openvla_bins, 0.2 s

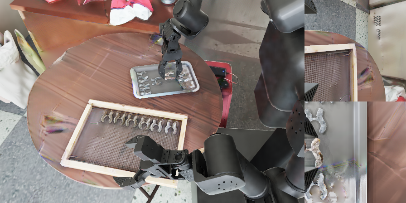R 82 -123 1120, 0 61 79, 98 -14 11, 52. L -107 191 753, -78 19 59, 25 -78 58, 108. Camera 846, 0 -61 -79

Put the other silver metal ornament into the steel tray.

129 130 130 128 127 126 96 128 128 128 128 128 128 255
